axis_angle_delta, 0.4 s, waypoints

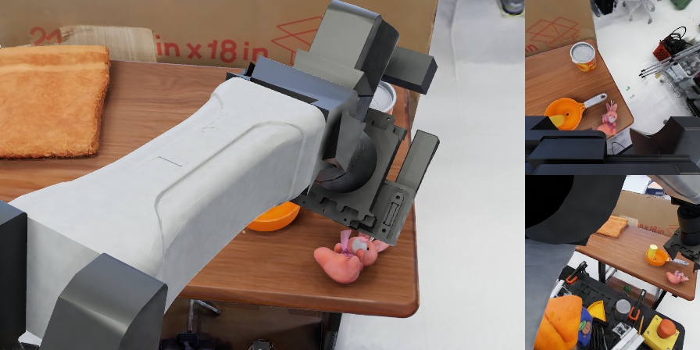R 460 -193 92, 47 -32 -82, -41 -91 11, 73. Camera 83 -163 624, 62 9 -78, 15 -99 0

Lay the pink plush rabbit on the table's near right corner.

position: -0.9 0.3 0.1; rotation: 0.39 0.85 -0.35 1.5; gripper: 7.4
